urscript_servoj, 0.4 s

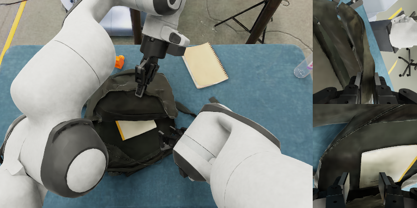R joints 41 5 -16 -151 152 157 -10, 425 -48 91, 56 44 -70, -44 87 20, 36. L joints -6 55 -36 -48 20 47 39, 508 36 266, -70 30 -65, -56 34 76, 12. Camera 210 -9 852, 39 0 -92, 0 -100 0
servoj([0.7210, 0.0899, -0.2868, -2.6276, 2.6507, 2.7384, -0.1823]) # right
rq_move(147) # right
servoj([-0.1015, 0.9526, -0.6306, -0.8446, 0.3411, 0.8264, 0.6752]) # left
rq_move(220) # left

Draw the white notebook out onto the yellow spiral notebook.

servoj([0.7535, 0.3005, -0.2648, -2.4575, 2.7808, 2.7208, -0.1872]) # right
rq_move(146) # right
rq_move(255) # left
